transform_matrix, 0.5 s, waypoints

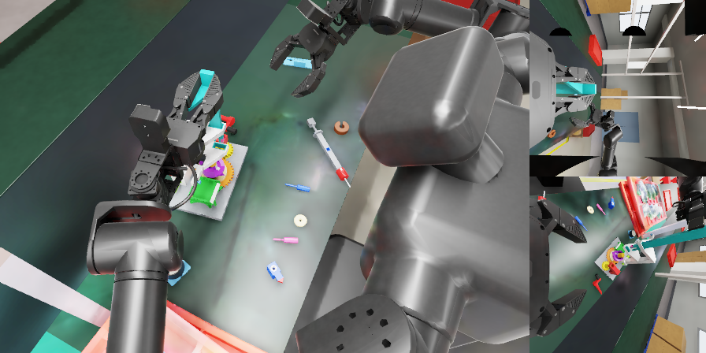R 400 -316 190, 40 58 -71, 83 -56 0, 107. L 447 -87 380, 24 -97 0, -97 -24 -1, 26. Camera 101 321 886, 25 -46 -85, -88 -47 0
right matrix: 0.403 0.825 0.395 0.400 0.587 -0.564 0.580 -0.316 0.702 -0.002 -0.712 0.190; gripper: 0.107
left matrix: -0.011 -0.971 0.239 0.447 -0.001 -0.239 -0.971 -0.087 1.000 -0.011 0.002 0.380; gripper: 0.026

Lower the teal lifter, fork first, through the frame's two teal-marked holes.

right matrix: 0.403 0.826 0.395 0.400 0.586 -0.564 0.582 -0.315 0.703 -0.003 -0.711 0.190; gripper: 0.108
left matrix: -0.004 -0.970 0.242 0.448 -0.007 -0.242 -0.970 -0.087 1.000 -0.005 -0.006 0.359; gripper: 0.000
